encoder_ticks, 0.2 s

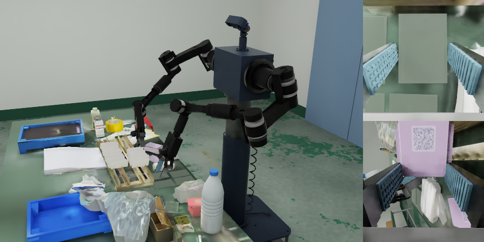R joints -31 61 -55 156 45 -20, 544 -28 76, 16 89 -43, 2 -44 -90, 53. L joints 16 66 -84 127 -72 112, 502 150 17, 41 1 -91, 2 -100 0, 62. Camera 954 1670 866, -33 -88 -34, -94 35 0
1694,2746,1424,3825,2556,1819,53,2233,2805,1091,3491,1227,3319,62

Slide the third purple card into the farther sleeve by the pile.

1711,2710,1384,3816,2556,1837,48,2232,2788,1073,3489,1232,3335,75
